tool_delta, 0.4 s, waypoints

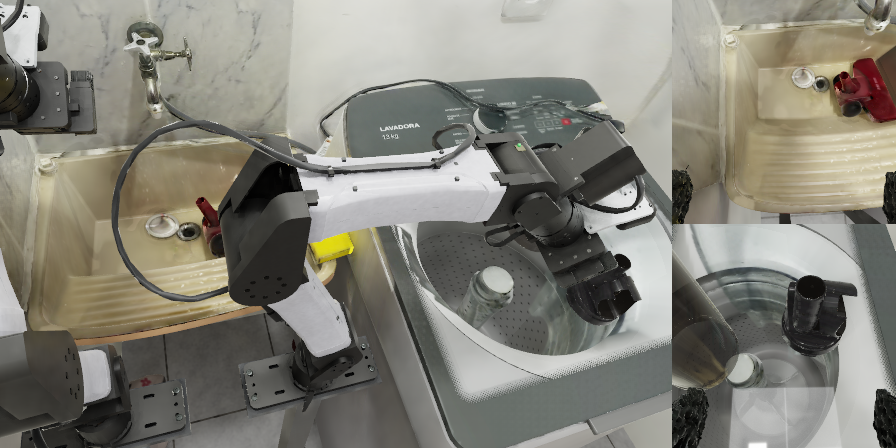R 392 459 380, 71 65 26, 24 12 -96, 84. L -284 391 433, -13 81 57, 98 0 22, 94. Camera 921, 11 77 63, 99 -14 0

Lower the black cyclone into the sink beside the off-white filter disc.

R520519497498498502501 L500500500500500500501
